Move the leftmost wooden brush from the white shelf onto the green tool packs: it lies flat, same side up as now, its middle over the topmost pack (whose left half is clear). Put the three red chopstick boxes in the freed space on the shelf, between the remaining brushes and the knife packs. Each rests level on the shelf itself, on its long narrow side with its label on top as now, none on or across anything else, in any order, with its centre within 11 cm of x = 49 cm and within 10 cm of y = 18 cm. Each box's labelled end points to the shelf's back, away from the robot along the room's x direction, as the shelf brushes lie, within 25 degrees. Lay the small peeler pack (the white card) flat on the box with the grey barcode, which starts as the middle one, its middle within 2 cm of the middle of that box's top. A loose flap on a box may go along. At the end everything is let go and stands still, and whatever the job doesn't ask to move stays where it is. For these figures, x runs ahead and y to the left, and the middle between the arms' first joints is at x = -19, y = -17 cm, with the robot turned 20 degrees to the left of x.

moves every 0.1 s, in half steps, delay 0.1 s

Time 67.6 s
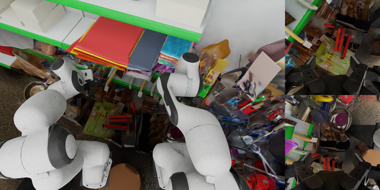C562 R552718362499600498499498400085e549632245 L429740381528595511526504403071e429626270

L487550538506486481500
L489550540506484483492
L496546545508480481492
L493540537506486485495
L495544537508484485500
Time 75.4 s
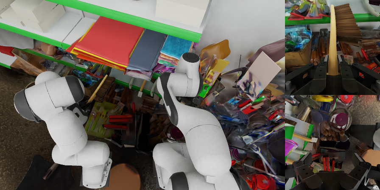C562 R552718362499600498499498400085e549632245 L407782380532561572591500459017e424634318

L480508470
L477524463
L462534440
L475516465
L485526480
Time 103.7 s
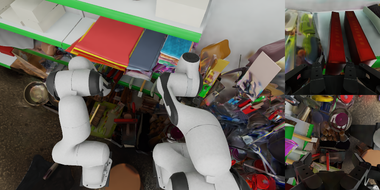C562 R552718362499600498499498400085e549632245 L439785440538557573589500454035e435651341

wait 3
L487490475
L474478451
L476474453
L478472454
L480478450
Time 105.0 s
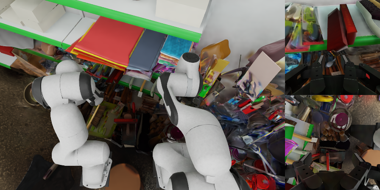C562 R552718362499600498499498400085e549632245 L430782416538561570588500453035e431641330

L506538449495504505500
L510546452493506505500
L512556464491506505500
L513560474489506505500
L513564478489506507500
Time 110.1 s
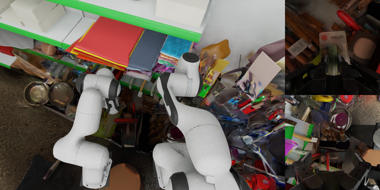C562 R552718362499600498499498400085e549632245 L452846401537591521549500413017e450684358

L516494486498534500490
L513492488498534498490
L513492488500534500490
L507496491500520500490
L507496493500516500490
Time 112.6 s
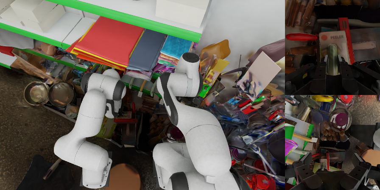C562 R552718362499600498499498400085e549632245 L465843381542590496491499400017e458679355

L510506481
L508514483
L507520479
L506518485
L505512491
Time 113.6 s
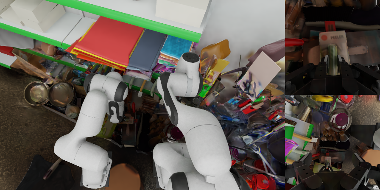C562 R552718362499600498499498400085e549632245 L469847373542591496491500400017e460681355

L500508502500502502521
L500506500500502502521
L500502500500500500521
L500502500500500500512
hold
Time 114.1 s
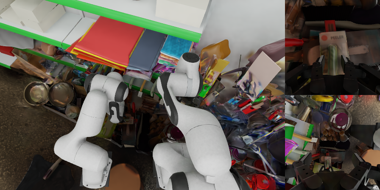C562 R552718362499600498499498400085e549632245 L469847373542591496490500401037e460682355

hold
hold
L476490499499496488500
L450478500497494476500
L425478497498494468500
L423486497500494468500
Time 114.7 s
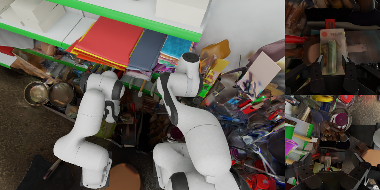C562 R552718362499600498499498400085e549632245 L463845373552586496493500400038e453682357

L455498496499496476500
L457506495497498478505
L454506500499498476505
L445504499499496476500
L466502498500496486500
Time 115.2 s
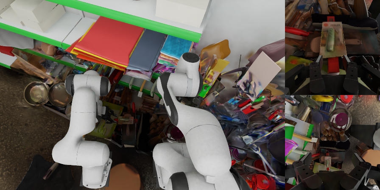C562 R552718362499600498499498400085e549632245 L448845372570571499498500400043e435686360

L484500500499498490500
L490502499499500490500
L474504499499500488500
L469502498499498488500
L484498500499498490500
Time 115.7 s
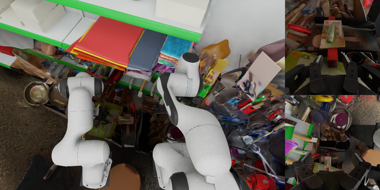C562 R552718362499600498499498400085e549632245 L441846372577563500500500400043e425692361

L490500499499500494500
L490502497499500494500
L486500498499500494500
L484500498499500492500
L490500501
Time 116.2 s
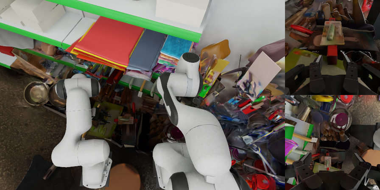C562 R552718362499600498499498400085e549632245 L438846371581559501501500400043e421695361

hold
hold
hold
hold
hold
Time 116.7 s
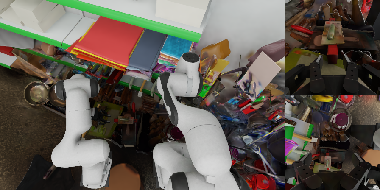C562 R552718362499600498499498400085e549632245 L437846372582557501501500400043e420697361

L522516499
L546536500
L540536501
L537538504
L537534507
L535532504
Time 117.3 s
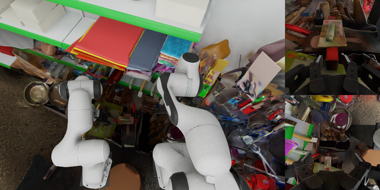C562 R552718362499600498499498400085e549632245 L445852371582557500500499400043e422701362

L532532500
L527524505
L519516504502498502460
L508512501500498502460
L496500502500498500461
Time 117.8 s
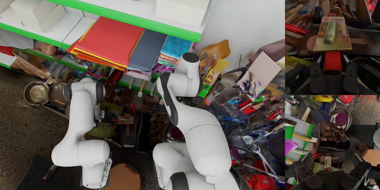C562 R552718362499600498499498400085e549632245 L453859372582558500501499400034e425707362

L498498502500498500470
L500498500500500500477
L502498500500500500478
L502470502502500500478
L500442500
L500418500
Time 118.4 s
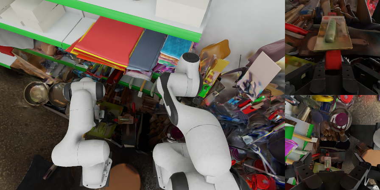C562 R552718362499600498499498400085e549632245 L453856372582558501502500400022e425704362

L500416498
L501454496
L500488496e494488497
L500508496e490508501
L500504500
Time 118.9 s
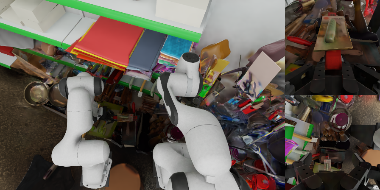C562 R552718362499600498499498400085e549632245 L453843372582558501502500400022e426690361

hold
hold
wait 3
L494470503498486500490
L490438503498474500490
L486408502502466500490
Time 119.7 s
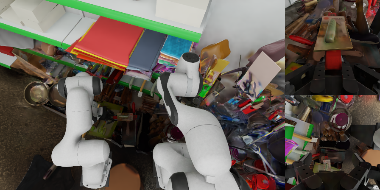C562 R552718362499600498499498400085e549632245 L452840373581558506508499400022e424688359

L488406499502464500490
L488414501502462500490
L490414501502464502490
L488412501502464502490
L488410501500464502490
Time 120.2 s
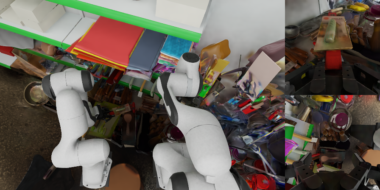C562 R552718362499600498499498400085e549632245 L449817374575557533541500409022e421664349

L488412501500462500490
L488412503500462500490
L488412503500464500490
L489412505500464502490
L496414519502464502490
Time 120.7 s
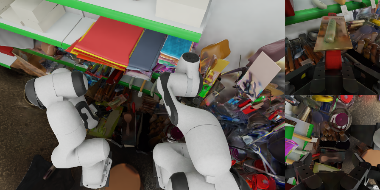C562 R552718362499600498499498400085e549632245 L445794375559557556569499428022e424642330

L504418530500464502490
L518446550500472500490
L526472561500482500490
L528490565500486500490
L524498566498490502490
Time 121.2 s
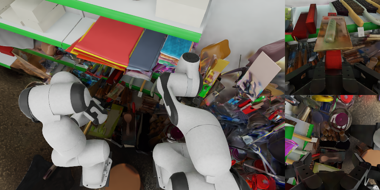C562 R552718362499600498499498400085e549632245 L448778386544557570585500447022e431631313

L530500565
L530510567498496500490
L515510542
L517508540
L524504549
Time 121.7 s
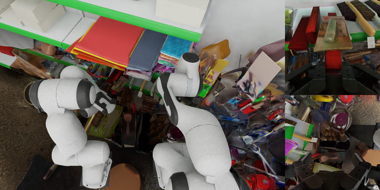C562 R552718362499600498499498400085e549632245 L455779400541558571587500450022e435635320

L533508570500496500490
L522510546
L517508540
L518506550502496500490
L530508567
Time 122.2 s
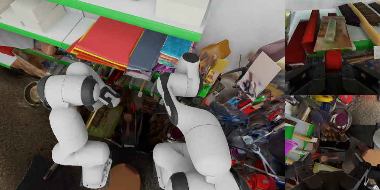C562 R552718362499600498499498400085e549632245 L460780413540557572588500452022e437638327

L526510543
L514510531
L508510529
L514514533
L513514527
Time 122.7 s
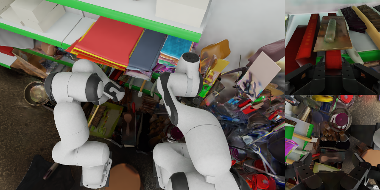C562 R552718362499600498499498400085e549632245 L466782423539557572588500453022e439643333

L509508521
L506506517
L508508513
L508506513500498500490
L506506513
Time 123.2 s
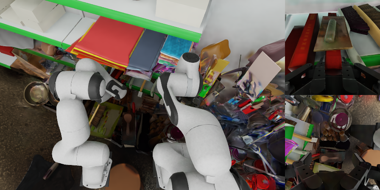C562 R552718362499600498499498400085e549632245 L468784427539557572588500453022e440646336

L503504512e515506504
L501506506e516504502
L500506502
L500506502500498500514
L498504500500498500514
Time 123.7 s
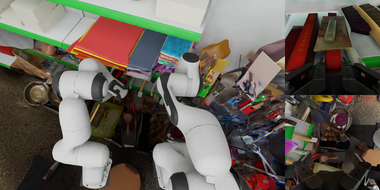C562 R552718362499600498499498400085e549632245 L469785429539557572588500453022e442647337

L498504500500498502514
L498504500500500502506
hold
hold
hold
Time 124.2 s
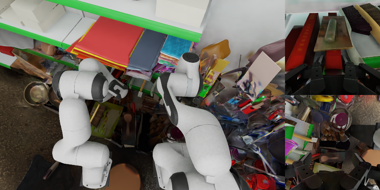C562 R552718362499600498499498400085e549632245 L469785429538557573589500454035e442647337

L489486479
L479468458
L466448436
L465440430
L470450435
L475456445
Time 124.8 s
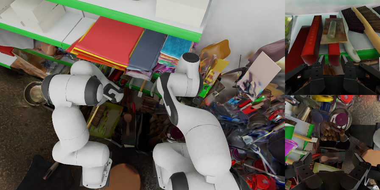C562 R552718362499600498499498400085e549632245 L462776417537558572589501454035e440638326

L486476471
L497492490
L504504501
L502502502
hold
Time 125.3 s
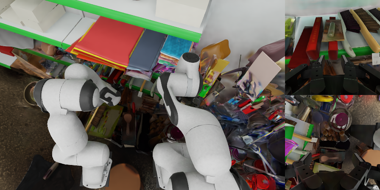C562 R552718362499600498499498400085e549632245 L459772411538558572589500454035e438634319

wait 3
L472500505500500500510
L445502513500498500510
L426504517500498500519
L438506518500500500512
L453508514500500498510
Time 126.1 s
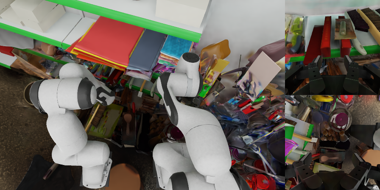C562 R552718362499600498499498400085e549632245 L448772414537557573589501455052e435634320

L473504509
L479504507500500500512
L477504507498500500512
L471504510498500500512
L475504507
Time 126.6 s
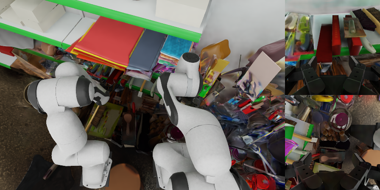C562 R552718362499600498499498400085e549632245 L440772416537557573589500455068e432635321

L487504506
L486504504
L485504506
L485502506
L487502506
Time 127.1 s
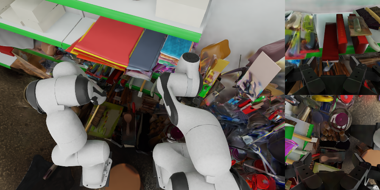C562 R552718362499600498499498400085e549632245 L435773417537558573589500455069e431636322

L490504503
L496504502
hold
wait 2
L508526519
L515548536
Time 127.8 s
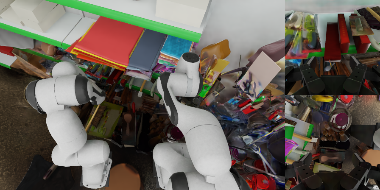C562 R552718362499600498499498400085e549632245 L434773418537558573589500455069e430637324

L515550536
L515544536
L515536536
L514534531
L511532527
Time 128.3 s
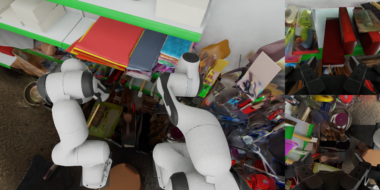C562 R552718362499600498499498400085e549632245 L439785427537558573589499455069e431645335

L509520525
L508516519
L505512507500498502460
L496500500500498502460
L496496499500500502460
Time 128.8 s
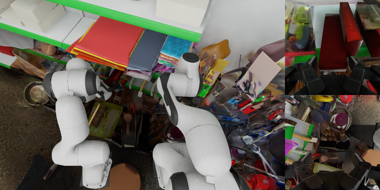C562 R552718362499600498499498400085e549632245 L441790431537558573589499455066e432650341

L498498498500500500460
L500498498500500500460
L500500498500500500460
L495486495500498500460
L489472493500496500460
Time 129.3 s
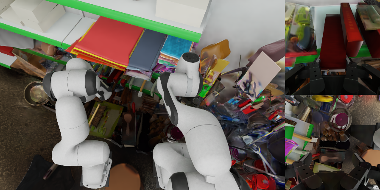C562 R552718362499600498499498400085e549632245 L440789431536558573589500455043e432649340

L483460494
L483460496502496500490
L492480497
L498494498
hold
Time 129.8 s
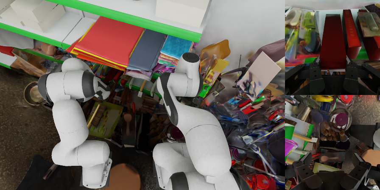C562 R552718362499600498499498400085e549632245 L437783429534558574591500458043e432645335

L500498504
L500498504
L500498504
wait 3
L500498502495500489490
L500496502489500477490
L496494502486502471490
